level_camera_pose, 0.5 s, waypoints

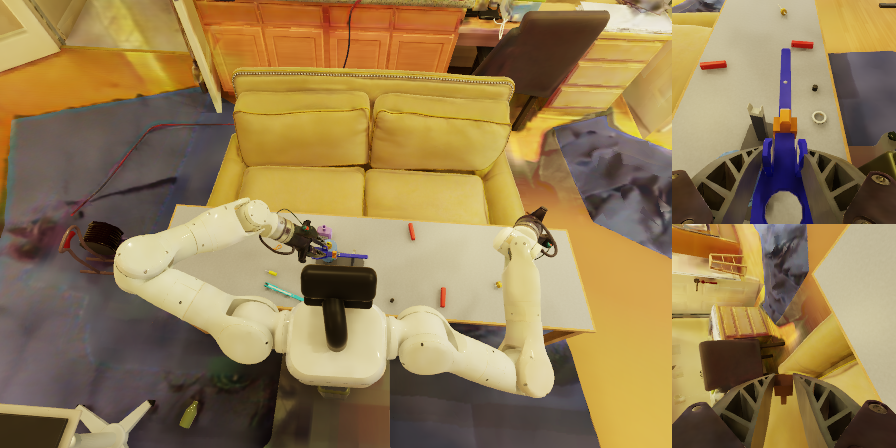R 655 991 576, 60 53 60, -33 85 -41, 13. L -43 1063 487, 71 71 -5, -8 0 -100, 26. Camera 1500, 0 87 49, 100 0 0
R664748394560553560467585459013 L489766372571571495492500400026

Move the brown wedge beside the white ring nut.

R634697425539489591562577483000 L489766372571571495492500400000
